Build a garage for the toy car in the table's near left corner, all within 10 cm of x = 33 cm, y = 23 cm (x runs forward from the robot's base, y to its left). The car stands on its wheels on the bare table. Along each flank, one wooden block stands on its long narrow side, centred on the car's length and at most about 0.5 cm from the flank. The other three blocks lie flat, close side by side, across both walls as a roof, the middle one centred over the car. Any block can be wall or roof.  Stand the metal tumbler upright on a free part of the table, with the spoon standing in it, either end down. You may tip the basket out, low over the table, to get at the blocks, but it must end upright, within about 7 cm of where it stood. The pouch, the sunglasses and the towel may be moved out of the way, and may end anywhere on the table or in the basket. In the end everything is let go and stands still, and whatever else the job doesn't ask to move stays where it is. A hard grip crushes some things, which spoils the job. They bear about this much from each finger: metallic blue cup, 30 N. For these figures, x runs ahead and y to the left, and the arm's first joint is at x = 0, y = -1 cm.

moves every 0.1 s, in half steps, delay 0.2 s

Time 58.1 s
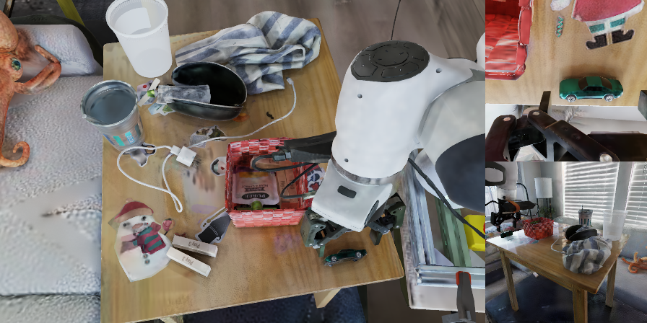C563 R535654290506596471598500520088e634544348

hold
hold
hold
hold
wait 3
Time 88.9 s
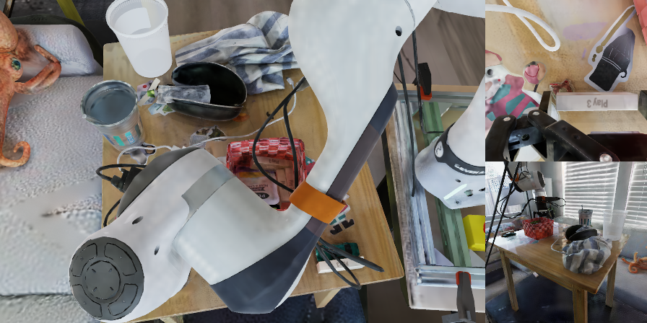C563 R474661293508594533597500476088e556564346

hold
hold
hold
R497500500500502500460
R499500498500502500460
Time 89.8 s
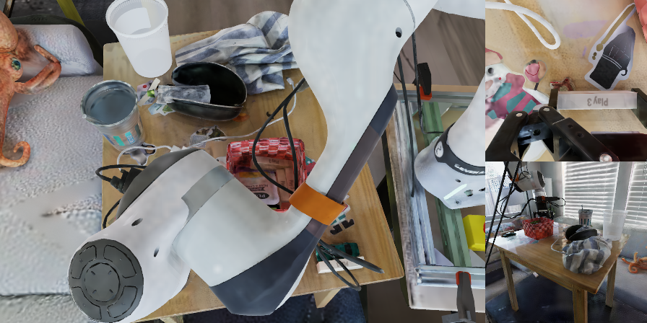C563 R473661293508594533597500476075e555565346

R504500502502500499460
R504500502
R504500502
R504500502
hold
R502476499
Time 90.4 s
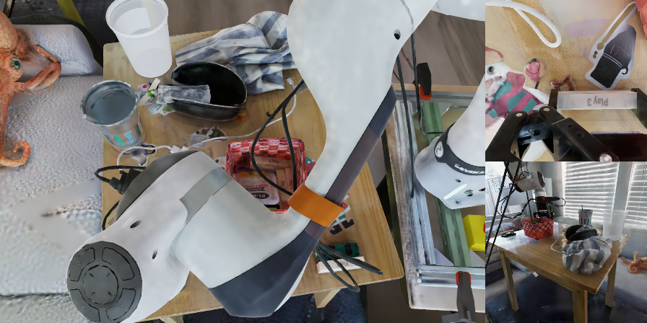C563 R473661293508594533597500476075e555565345

R500450497
R526426493500496500490
R553408491497490500490
R605416493497480500490
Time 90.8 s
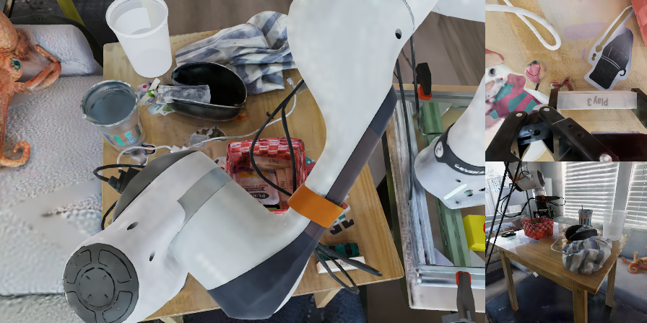C563 R473659293508594534597500475075e556564345

R646430503499472498490
R675450518501468502490
R684468528504466505490
R685482546505466506490
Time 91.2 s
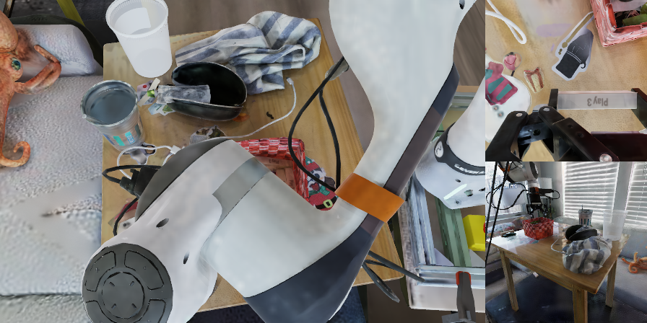C563 R485648288508595531598498482075e566557345

R683490561508468509490
R666496584510470512490
R643492598510472521490
R604496592510476526490
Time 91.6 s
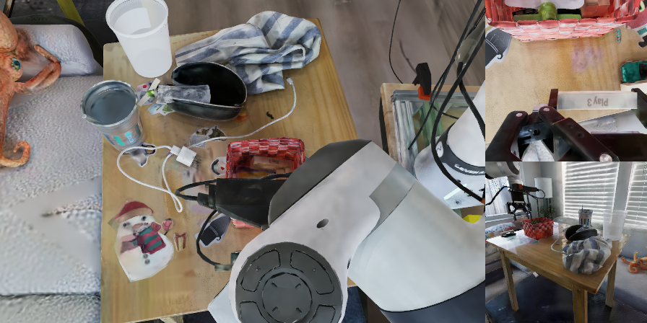C563 R517647286510595530599489501075e599545338

R575508578505480524490
R543526558503488519490
R517540544499492511490
R499542530495496507490
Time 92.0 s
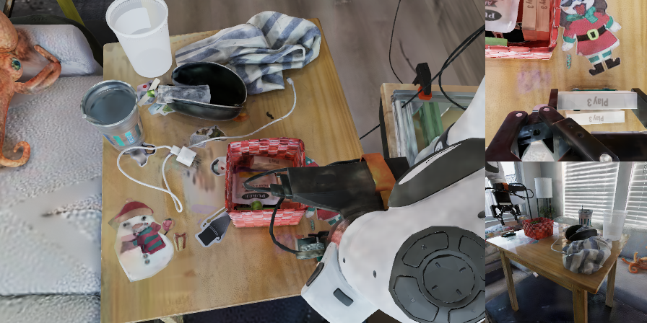C563 R531647294500594535599496510075e626544331

R493540519494498502490
R492530512493498501490
R491520508494498500490
R491516505
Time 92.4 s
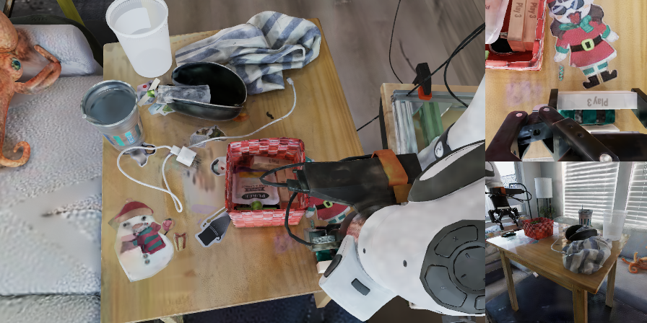C563 R533651298496593536599500511075e633546330

R491512505
R491512505
R491512505
R492510507
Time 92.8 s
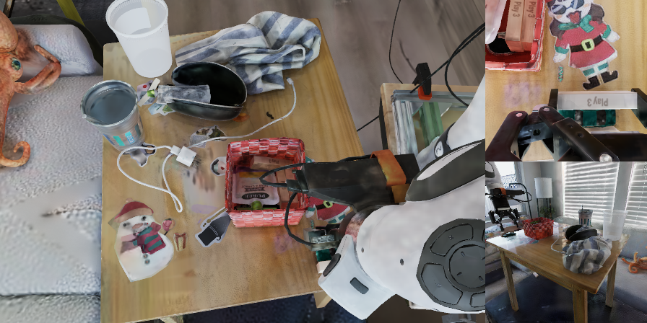C563 R533652298496593536599500511075e632546330

R495508507
R498504504
hold
hold
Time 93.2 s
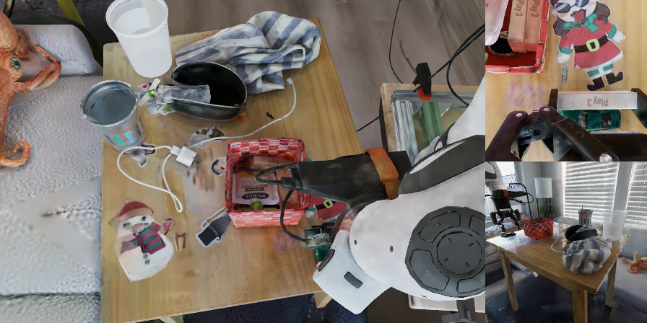C563 R532653298497594533599499512075e632546329

R502496499
R500496500
hold
hold
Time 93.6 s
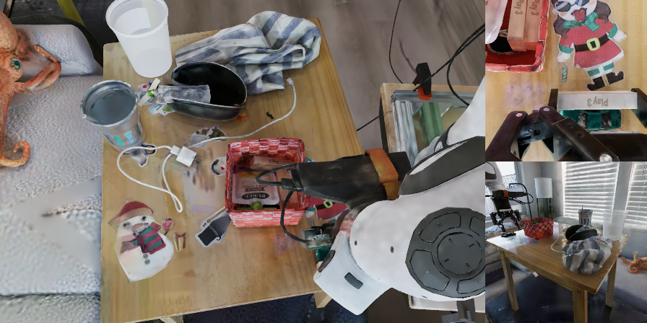C563 R532653298496594533599500512075e632546329

hold
hold
hold
hold
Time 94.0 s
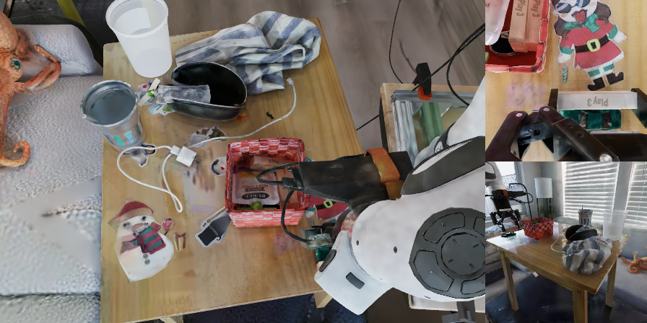C563 R532653298496594534599500512075e633546329

R503508500
R503518500
R501526502
R499532498
R497528497
R498526491
R498524489
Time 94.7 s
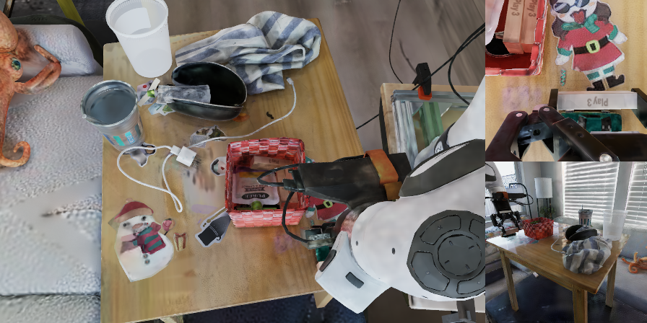C563 R533656299496594534599500513075e633546328

R498522486
R498522483
R499520480
R498516483
